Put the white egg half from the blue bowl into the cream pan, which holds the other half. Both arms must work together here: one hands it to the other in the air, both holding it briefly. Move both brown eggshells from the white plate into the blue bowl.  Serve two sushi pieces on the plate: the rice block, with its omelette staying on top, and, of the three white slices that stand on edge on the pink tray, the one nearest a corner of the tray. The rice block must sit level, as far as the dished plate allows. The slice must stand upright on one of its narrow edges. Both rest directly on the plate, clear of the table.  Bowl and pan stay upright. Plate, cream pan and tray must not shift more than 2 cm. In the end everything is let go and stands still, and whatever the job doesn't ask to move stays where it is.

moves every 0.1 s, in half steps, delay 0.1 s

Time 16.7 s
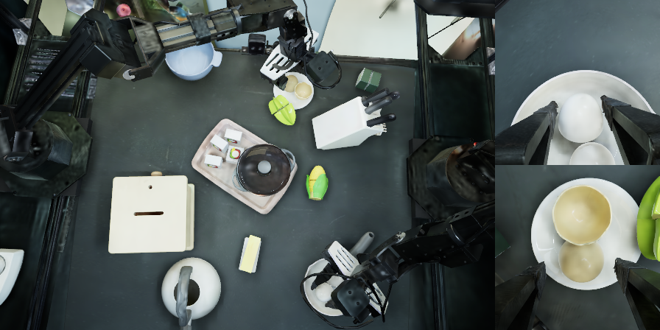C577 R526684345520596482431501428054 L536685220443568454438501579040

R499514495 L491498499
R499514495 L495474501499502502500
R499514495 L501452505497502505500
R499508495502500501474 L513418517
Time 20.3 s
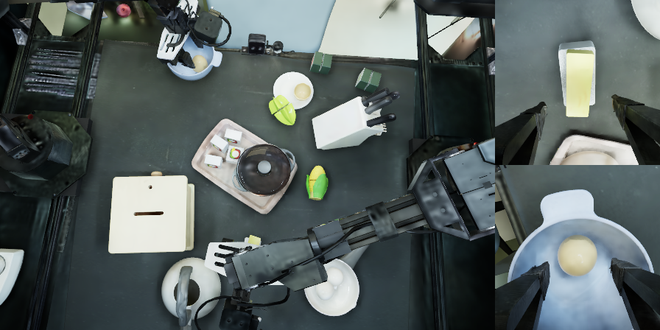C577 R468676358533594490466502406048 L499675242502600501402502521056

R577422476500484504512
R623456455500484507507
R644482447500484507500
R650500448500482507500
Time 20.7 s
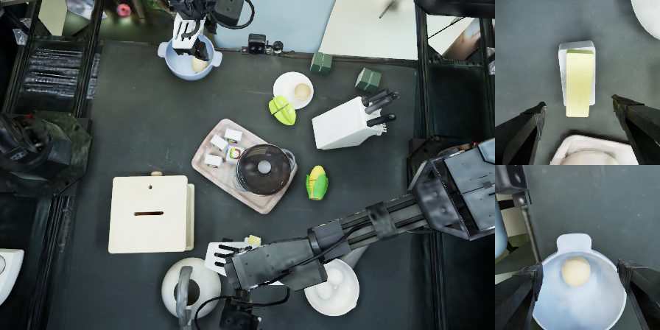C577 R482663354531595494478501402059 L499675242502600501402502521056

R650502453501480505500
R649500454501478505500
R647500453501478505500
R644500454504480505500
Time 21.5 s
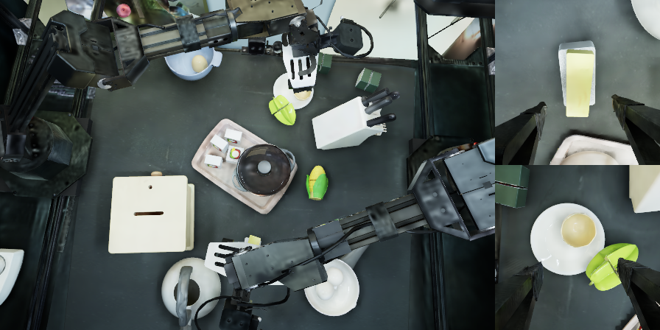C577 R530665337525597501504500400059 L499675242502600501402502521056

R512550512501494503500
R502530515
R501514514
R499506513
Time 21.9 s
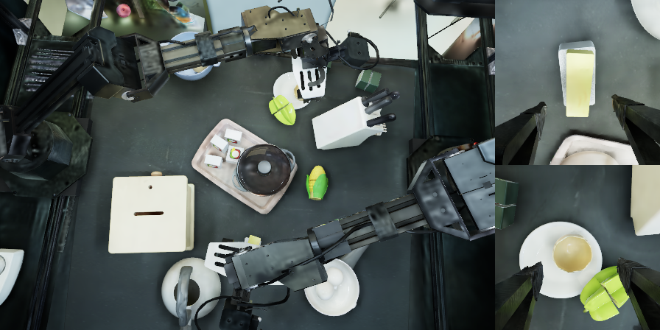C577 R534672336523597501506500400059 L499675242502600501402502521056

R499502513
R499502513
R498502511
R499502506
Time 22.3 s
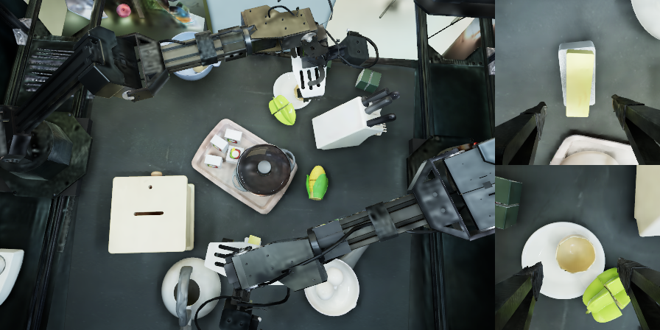C577 R534672337523597502507500400059 L499675242502600501402502521056

R501502503
R500500500
hold
hold
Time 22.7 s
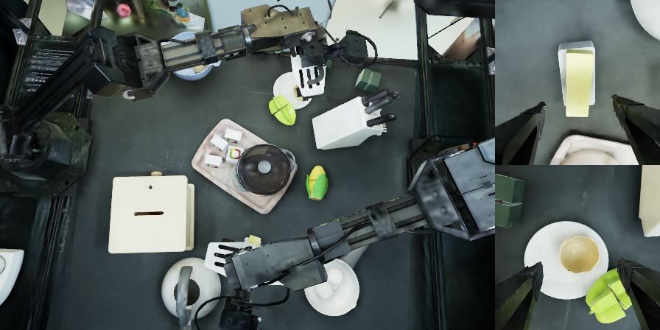C577 R533673338523597502507500400059 L499675242502600501402502521056

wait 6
R500504493500494500500
R501510487500488500500
R500524484501480498500 L501516498
R499530483501474498500 L499534497
R500528484502478497500 L501550498
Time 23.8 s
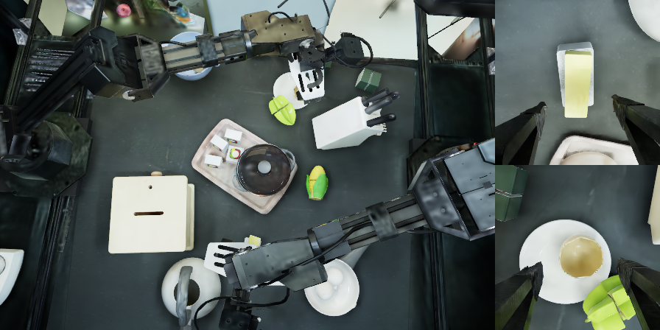C577 R532678338522598504519500402059 L499675242501600501402500521056

R503524488502486497500 L505568499
R505518496502494497500 L507570500
R505520503502496497500 L506564501501502494500
R502514504 L508544502
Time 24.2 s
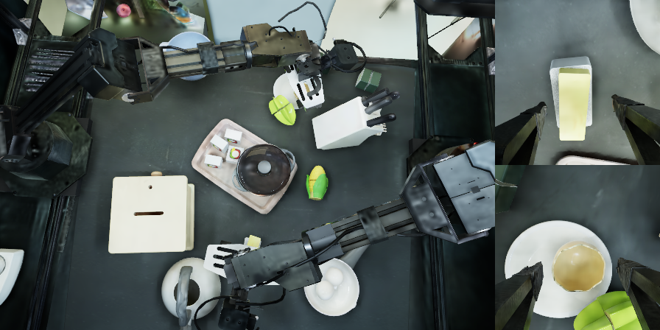C577 R533684337522597507528501404059 L497682241500600500402499521056

R500512500 L510530503
R499508497 L510520503
R498508496 L511520504
R499508497 L511520504500502496471
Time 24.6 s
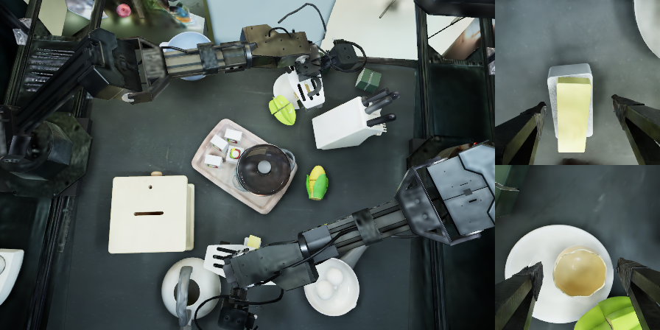C577 R533684338523597508529501404059 L497685241500600500402500521056

R498508496 L507516504500502496471
R498508499499502502471 L505508503501502498482
R499508497499502502471 L502506504501502498491
R500504496500500500482 L499480509500502500492
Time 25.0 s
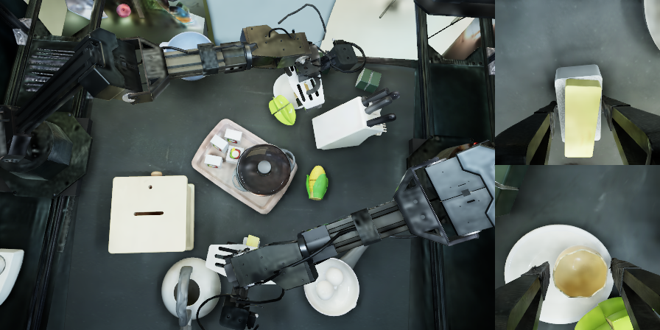C577 R533685338523597508529501404043 L498686241501600500402501521036

R500502500500500500492 L494454513498502503492
R507468500502502497492 L496418514
R512436500502502492492 L492382514499502506490
R510400503502500492490 L496354530499502506490
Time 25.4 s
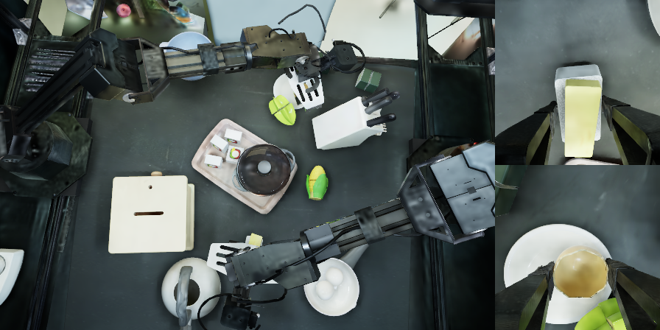C577 R533685338522597508529501404038 L500681242503600501402503522036

R508368502502502492490 L502342548498500508490
R468364514501510498490 L513368587497500505490
R429376525502518504490 L522402618
R390414539501524510490 L534444642497500501490
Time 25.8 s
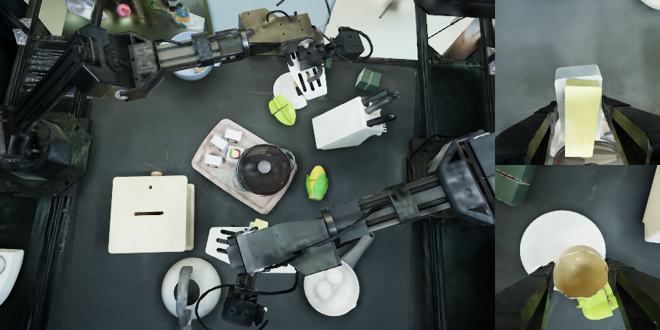C577 R530670338521598507524502403038 L502661251503600500402503521035

R369452554502526513490 L541470649498498499490
R361474556503528514490 L545484646499498497490
R359480555503528514490 L546488644
R361482549502530515490 L544490643499498497490
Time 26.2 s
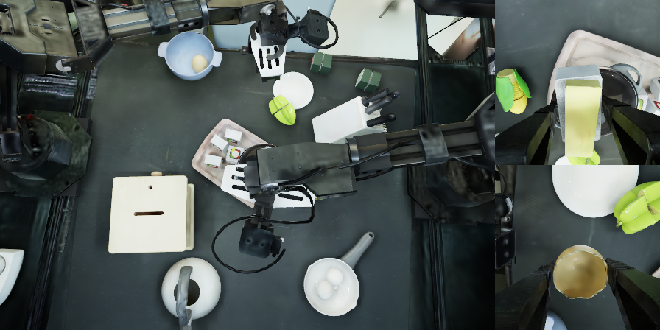C577 R507664346512599504505504400038 L510657276506600499402506519035

R361486549502530515490 L546490644
R361488549502528515490 L548492645500500496490
R358490550501528517490 L548492645500498496490
R367492546502528515490 L551500645500498493490
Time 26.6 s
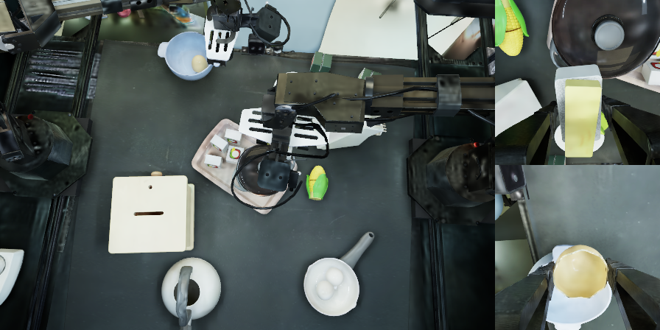C577 R483663354501600504484504401038 L517657301509600498402509518035

R374496543501526514490 L551508645500498493490
R405528529500518512490 L549512637500498493490
R431560522498510511490 L547512631500500493490
R463562511499504506490 L536526608
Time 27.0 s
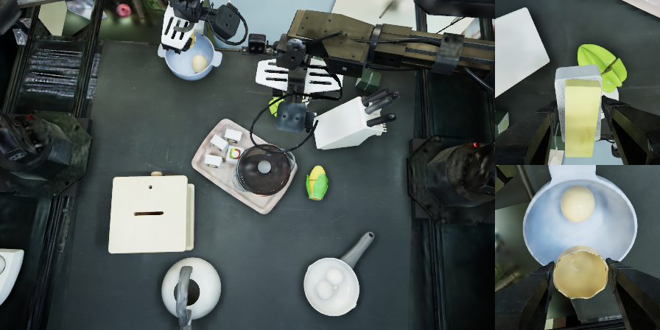C577 R463666360493600504469502405038 L526659325513599497402514516035

R481556505 L526538588499500497490
R488538500 L513558559
R491522499 L508572537
R493514500 L504568516501496498490
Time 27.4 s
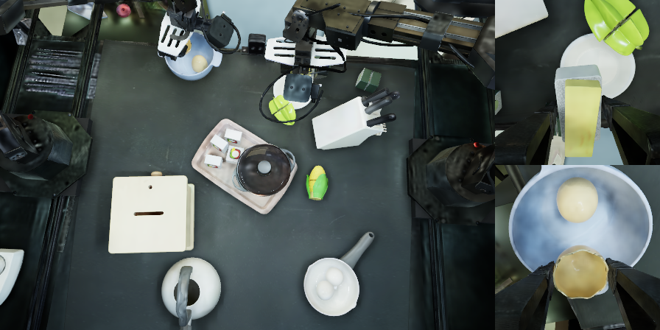C577 R460673361493600504468502405038 L530667338515599496403515517035

R493512500 L501556503
R493510500 L502532501
R493508500 L503516499
R496506500 L503506499
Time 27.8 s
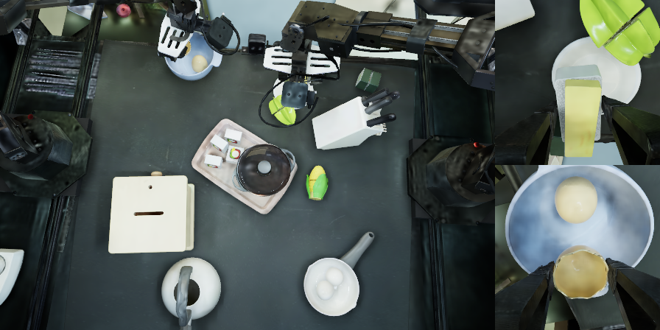C577 R460674361492600504468501405038 L530675339515599497402515516035

hold
hold
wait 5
R497514498 L500514500
R494528499 L502528501
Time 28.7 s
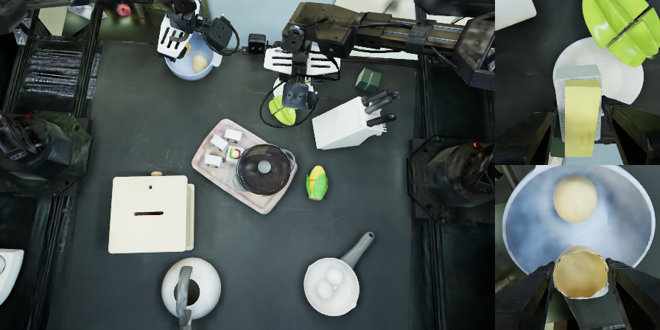C577 R459675361491600503468500405038 L531676339516599497402516515035

R493540500 L502536501
R493546500 L502536501
R496542502 L499534502
R500538504 L499532502
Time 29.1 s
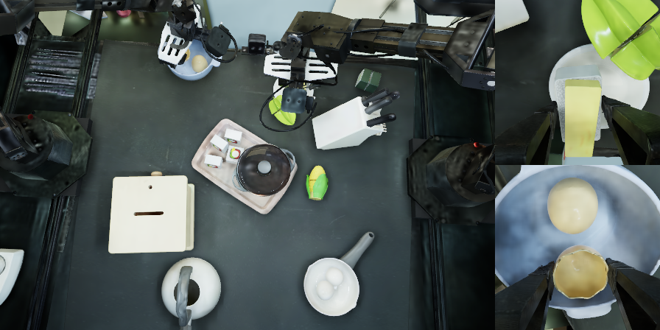C577 R458681361491600503468500405038 L531681339516599497402516515035

R500524504 L498520503
R499512502 L499508502
R498504499500500500514
R500502500500500500510
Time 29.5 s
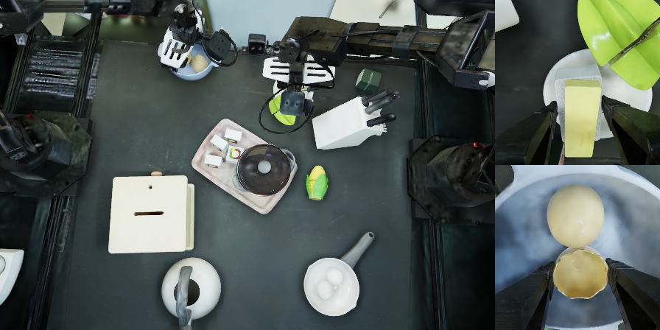C577 R458685361491600503468500405040 L530684339516599497402516515035

R505478499501502498506
R512452496
R516414493 L500502500500500500514
R523380493504502493500 L500502500500500500512
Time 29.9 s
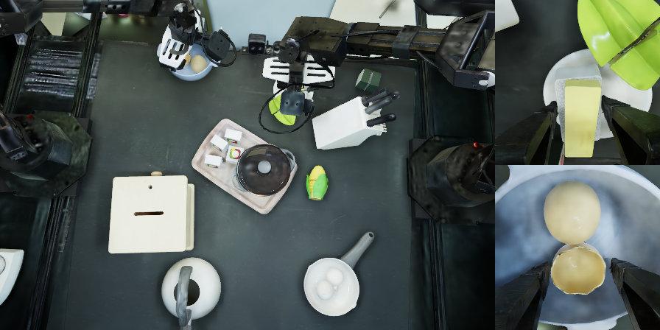C577 R457683361489599502468499405048 L530684339516599497402516515037

R534378455504498489489 L500500500500500500508
R543390416503494488489
R553426378502490485493 L492472505502500504500
R551456358499488486500 L485444510505500508500
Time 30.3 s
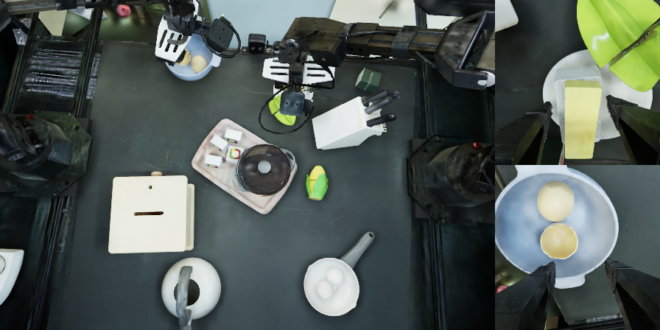C577 R461666352493600503472501404038 L531685339516599497402516514046

R547478348498488485500 L486406508505498508500
R544484349498486485500 L488378509505498508500
R542486348498486485500 L495358492505500508500
R541486347497488486500 L500346477505500508500
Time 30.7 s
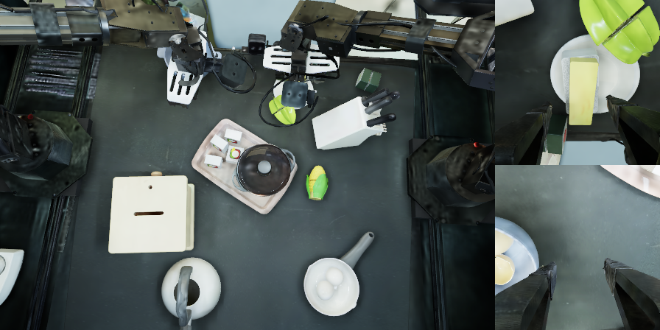C577 R469663327500600502482502402037 L530672340515599498402515514046

R539494351497488489500 L515374432502500508500
R537502354496488491500 L529408394500500507500
R531520383498492492500 L537448366499498509500
R526536411500494493500 L538476355499498509500
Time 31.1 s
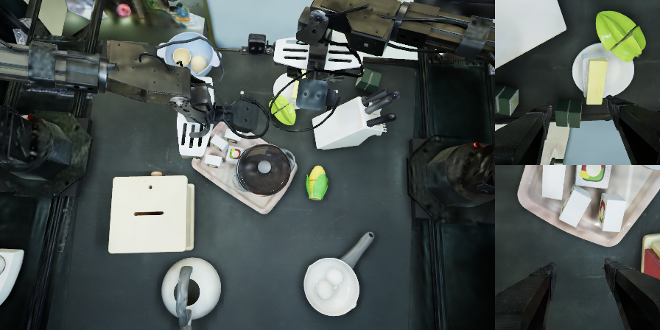C577 R476664302506600501491501400037 L534653327512599499402512515046

R515544455500496496500 L538488355500500512500
R507546485 L538494355500500512500
R503530499 L539494358500498512500
R503512499 L539496358501498510500
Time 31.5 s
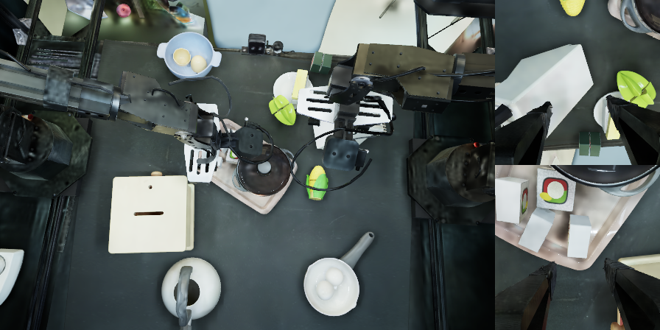C577 R478671294508600500493501400037 L541651302506600499401506515046

L536498367499498509500
L531498379498498508500
L524500414
L516500439500500504500
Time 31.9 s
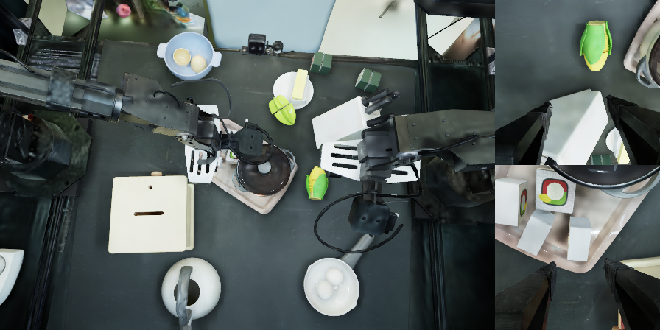C577 R478672294508600500493501400037 L547650280501600500401501513046

L509506470500502500500
L503512488500502496500
L499512497
L498508499
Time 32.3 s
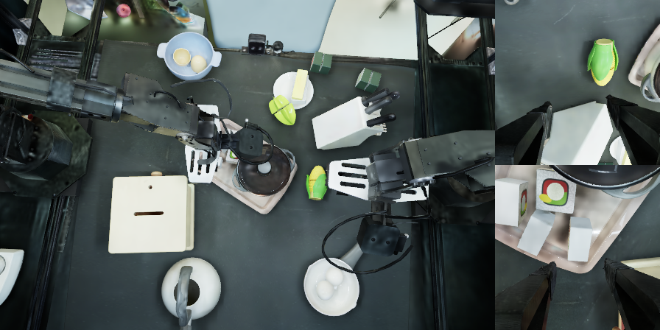C577 R478672294508600501493501400037 L548651274501600500401501513046

L498506499
L497504501
L498504499
L498504499
hold
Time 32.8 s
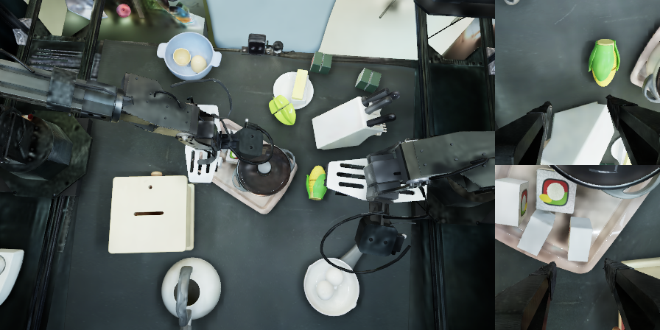C577 R478672295508600501493501400037 L549652274502600500401502514046

hold
hold
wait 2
R501516494499506502500
R501532487499512502500
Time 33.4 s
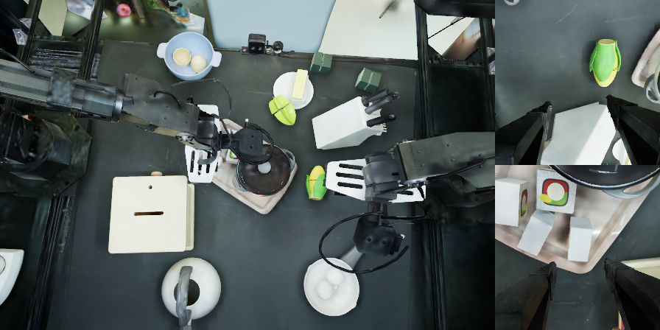C577 R478672294508600501493501400037 L549652274503600500401502514046

R500542488499512502500
R497546489501510503500
R499544495501506503500
R500542500
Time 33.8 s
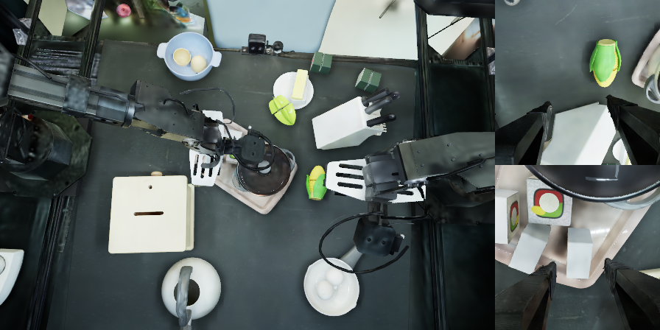C577 R479679294507600500489501401037 L549652274503600500401502514046

R497528501
R496514500
R494506499499502502476
R494504499499502502476
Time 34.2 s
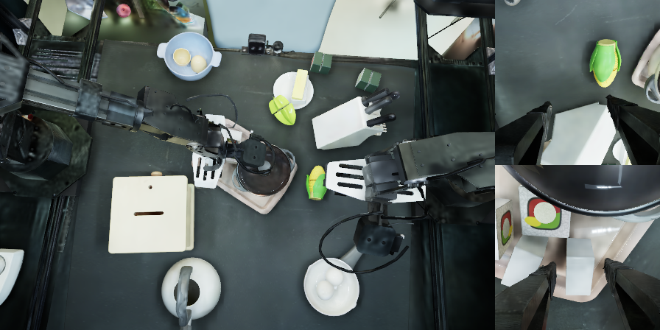C577 R480682294507600500488501401032 L549652274503600500401503514046

R494504499499502502486
R493504500499500502492
R503476499499500497492
R513448498500500493492
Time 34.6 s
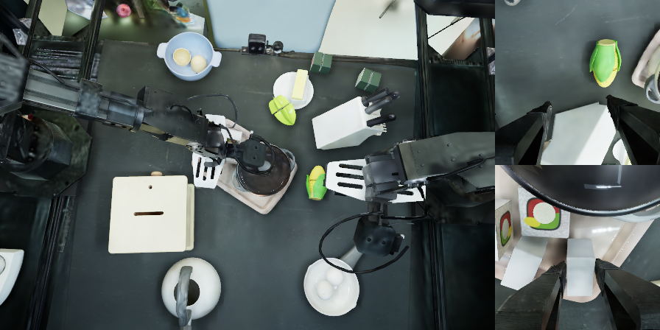C577 R480683294507600500487501401021 L549652274503600500401503514046

R512408500500500493490
R513378501500500493490
R530380527499500497490
R550392556500500500490
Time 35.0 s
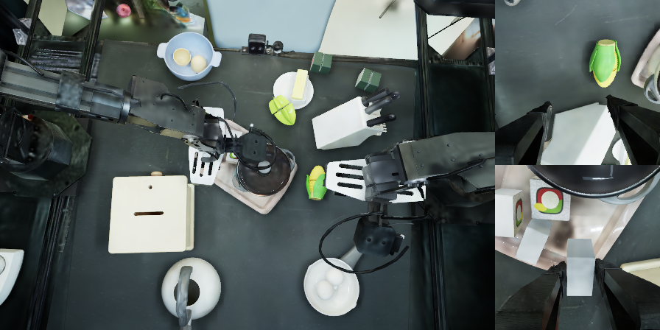C577 R480671294507600500487501401021 L548652274502600500401502514046

R574428594
R589464612502498501490
R594484619501498503490
R596486621
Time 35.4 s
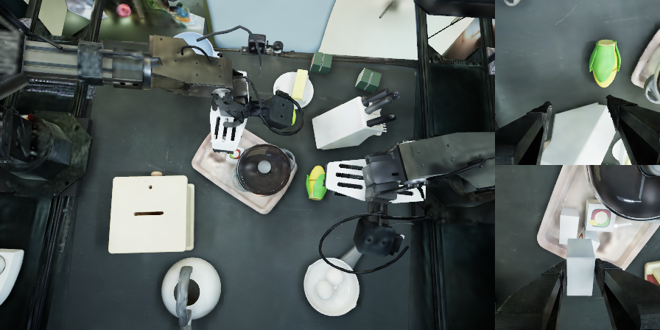C577 R492661309504600500486501401021 L548652274502600500401502514046

R597486622502498501490
R596486621502498501490
R587488611
R579490601500500500490
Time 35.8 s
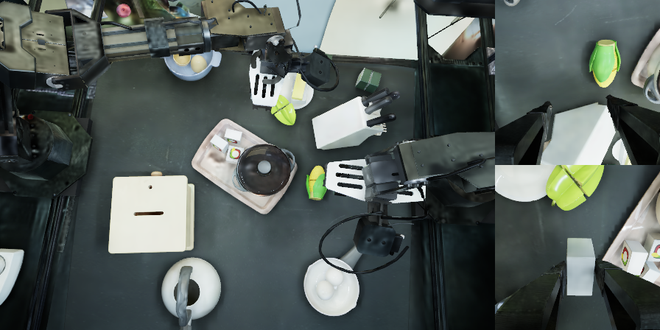C577 R508662330501600500487501401021 L548652274502600500401502514046

R559514573
R537538548
R517542522502500497490
R508536507501500498490
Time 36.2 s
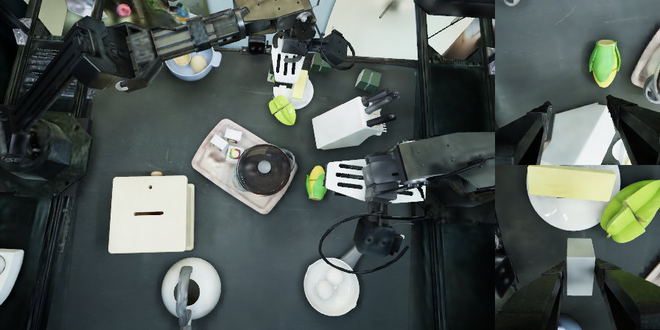C577 R517669342498600500487500401021 L548652274502600500401502514046

R503516502
hold
R502488501
R502484501
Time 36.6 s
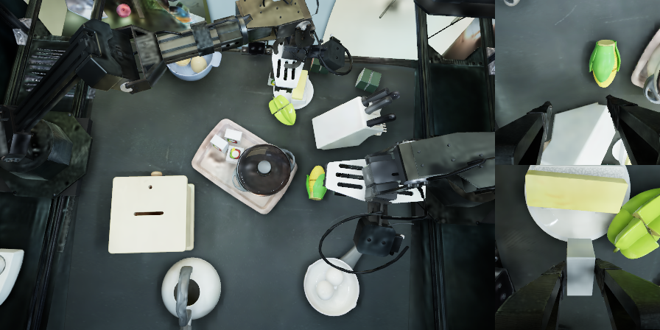C577 R517674342498600500487500401021 L548652274502600500401502514046

R502484501
R503486502
R503486502
R502486501
R502486501
R502488501
R502488501
R502488501
R502492501
R502496501
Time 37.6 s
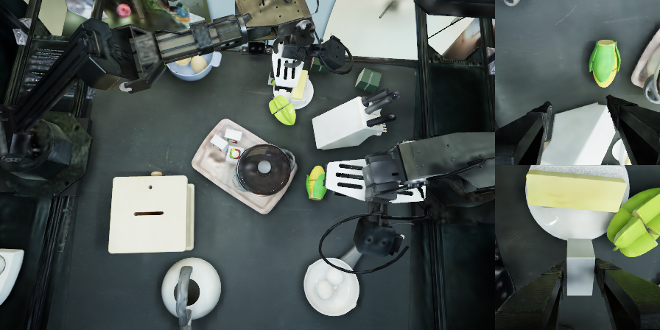C577 R517673342498600500487500401021 L548652274502600500401502514046

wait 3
R506510494
R512520488501502498490
R515532490
R514544488
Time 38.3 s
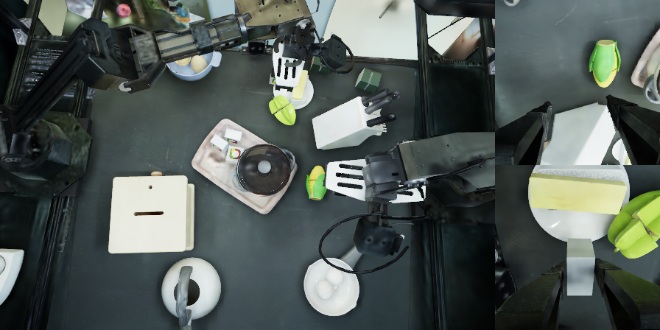C577 R518673343500600501487501401021 L548652274502600500401502514046

R513554487
R511558486
R507546492500500504490
R501534498
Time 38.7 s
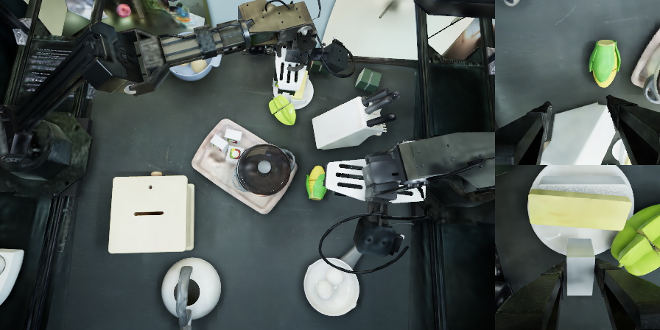C577 R520677343501600501487501401021 L548652274502600500401502514046

R498528499
R498526496
R502528489
R507528485
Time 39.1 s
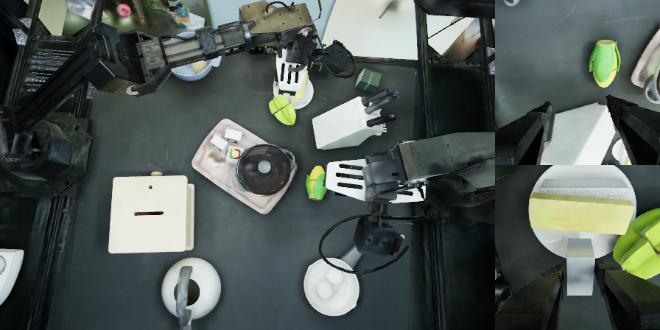C577 R521678343501600501487501401021 L548652274502600500401502514046

R503528490
R500528496
R499528495500498504514
R498528492498498503513
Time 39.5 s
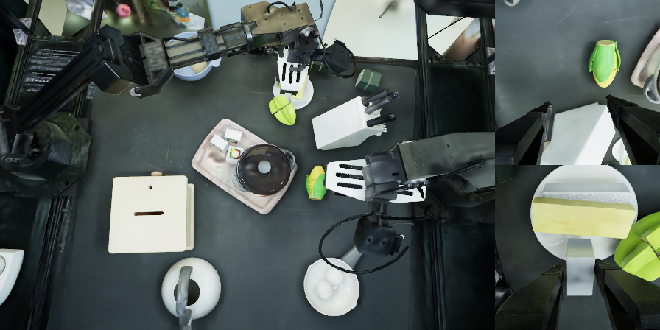C577 R521678343501600501487502401022 L548652274502600500401502514046

R500502493498500499510
R500476493499500497500
R492440493497500489500
R485416493497500482500
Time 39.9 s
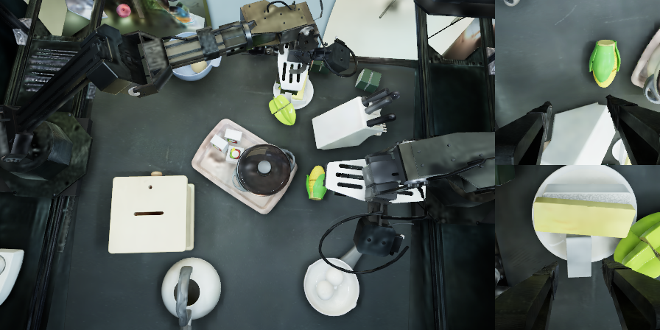C577 R521676343503600501487502401033 L548652274502600500401502514046

R464418502495500466500
R441432509494498459500
R443456510494496464500
R453478509495496474500
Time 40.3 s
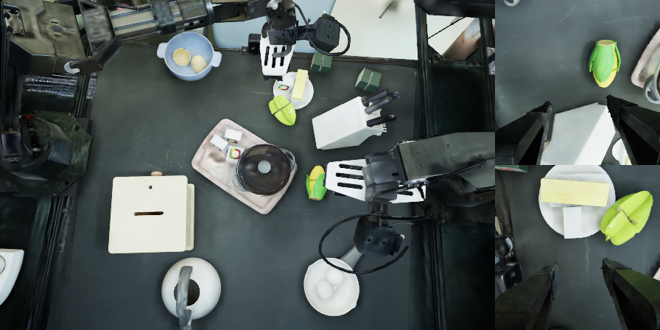C577 R515660343524597499486503401033 L548652274502600500401502514046

R473514498493498491500
R488534493
R493536491494500506500
R494530494497500505500
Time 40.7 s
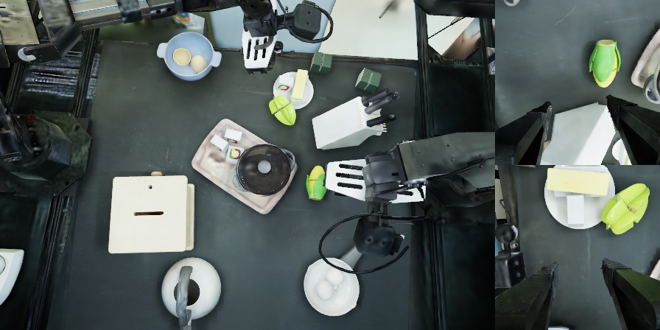C577 R511658344532595498488502401033 L548652274502600500401502514046

R496528495497500505500
R495528497497500505500
R496526495
R496526495
R498526496
R498520499
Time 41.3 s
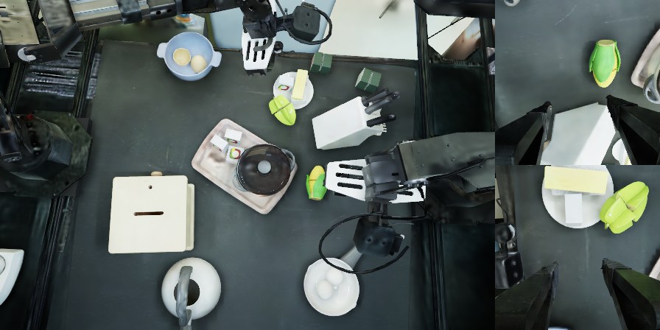C577 R511659343531595497487502401033 L548652274502600500401502514046

R498516499
R498508499
R499504497
hold
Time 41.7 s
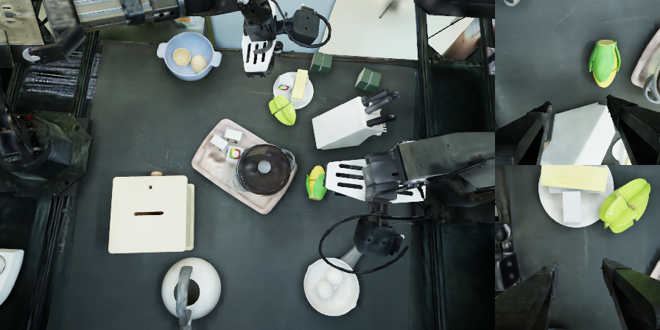C577 R511661343530595497487501401033 L548652274502600500401502514046

hold
hold
hold
hold
